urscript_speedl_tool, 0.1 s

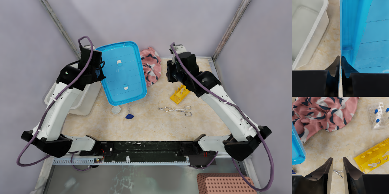R 105 539 435, -26 53 81, 96 7 27, 16. L -265 534 433, -23 61 76, 96 2 27, 2. Camera 859, -3 87 48, 100 3 0

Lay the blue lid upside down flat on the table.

speedl(in_tool([-0.006, -0.040, 0.030, 0.00, 0.00, 0.00]), a=5) # right
rq_move(212) # right
speedl(in_tool([-0.021, 0.064, 0.021, -0.15, -0.05, 0.08]), a=5) # left
rq_move(255) # left
